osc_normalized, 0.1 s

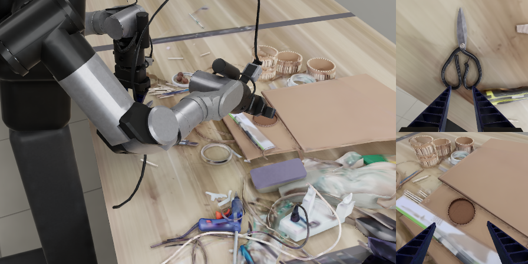R 542 -15 100, 66 50 -57, 60 -80 0, 89. L 211 181 52, 0 0 -100, 73 -69 0, 39. Camera 6 -1067 891, 25 76 -60, 95 -32 0

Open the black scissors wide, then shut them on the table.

[0.000, 0.000, 0.000, 0.000, 0.000, 0.000, -0.73, -0.002, -0.002, -0.001, 0.000, 0.000, 0.000, 0.25]
